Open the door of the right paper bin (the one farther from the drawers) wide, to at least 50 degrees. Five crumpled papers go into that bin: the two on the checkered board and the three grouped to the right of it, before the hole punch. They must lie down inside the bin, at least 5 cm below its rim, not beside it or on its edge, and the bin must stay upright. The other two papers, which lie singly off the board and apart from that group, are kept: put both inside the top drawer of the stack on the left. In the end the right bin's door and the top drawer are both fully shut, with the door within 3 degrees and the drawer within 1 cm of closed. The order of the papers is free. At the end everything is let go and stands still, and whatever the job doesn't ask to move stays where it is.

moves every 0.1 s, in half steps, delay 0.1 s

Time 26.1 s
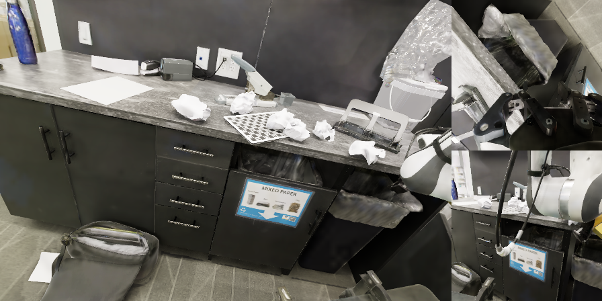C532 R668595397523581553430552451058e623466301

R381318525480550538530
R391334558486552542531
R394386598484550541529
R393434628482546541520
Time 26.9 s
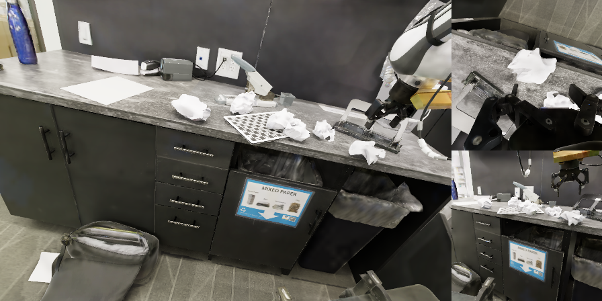C532 R639560415510596525402514488089e602454293

R444532639487528521500
R445526633488526518500
R446520629490524516500
R445518625490524514500
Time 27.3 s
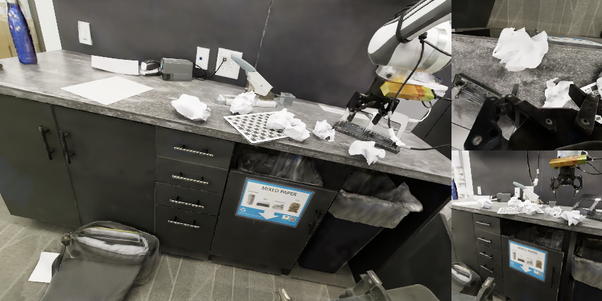C532 R635564429506598517400506502089e604462307

R447516619493524513500
R446514614495522511500
R445512608496522509500
R444512602498520508500
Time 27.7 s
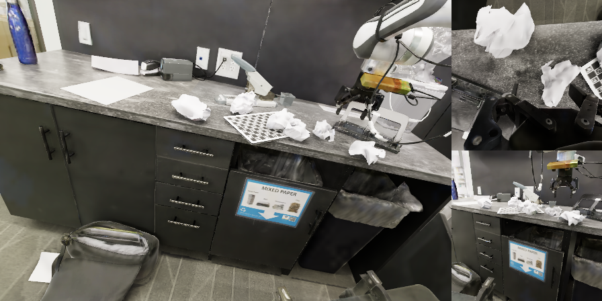C532 R630565443504599510402502519089e605476320

R445510592499518506500
R443510583501516506500
R452508562501510506500
R460508546501502504500
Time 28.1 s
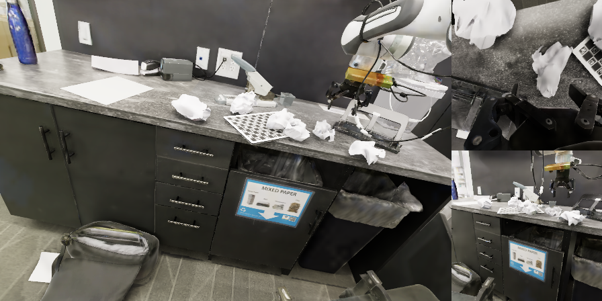C532 R626565453505600508405502531089e604488329

R468508531
R470506522503496505500
R471506518502496507500
R468506513501494506500
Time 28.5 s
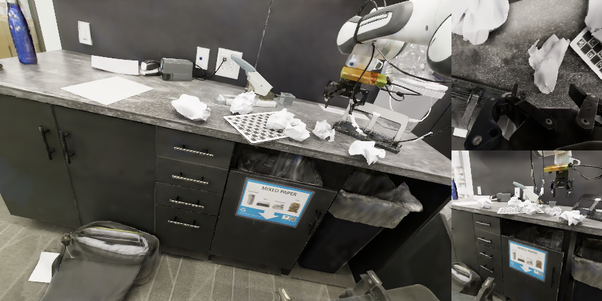C532 R626565456505600508406502533089e603493332

R472506512501494504500
R482506508
R491504504
hold
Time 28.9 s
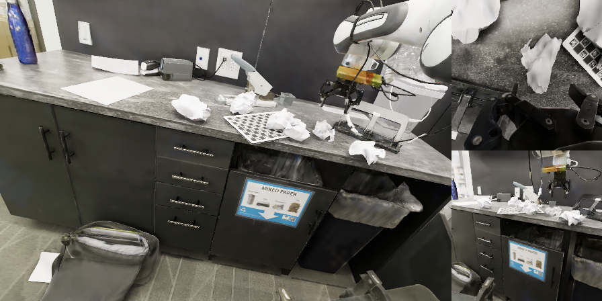C532 R622566458503600509405500532089e602495333

R504498499
R504498499
hold
hold
